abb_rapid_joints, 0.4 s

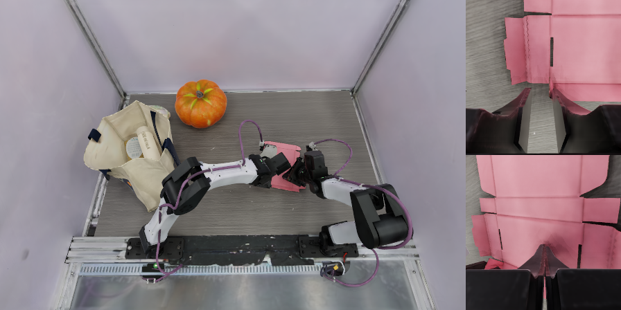R joints 13 79 22 10 -10 40, 277 -188 19, 62 32 -72, -19 -82 -53, 0. L joints -62 123 91 -39 -25 -46, 250 -79 30, 50 -7 -87, -21 -98 -5, 26. Camera -168 12 962, 50 1 -87, -1 -100 -2
T_ROB_R: MoveAbsJ [13.1,78.6,21.9,10.0,-10.1,39.6], vmax, fine, tool0;
T_ROB_R: g_MoveTo 0.0;
T_ROB_L: MoveAbsJ [-62.3,123.1,90.9,-39.2,-24.6,-45.7], vmax, fine, tool0;
T_ROB_L: g_MoveTo 26.2;

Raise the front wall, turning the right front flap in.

T_ROB_R: MoveAbsJ [12.8,79.0,21.0,8.5,-9.7,38.8], vmax, fine, tool0;
T_ROB_L: MoveAbsJ [-68.1,118.2,73.3,-9.8,-42.9,-42.5], vmax, fine, tool0;
T_ROB_L: g_MoveTo 26.0;
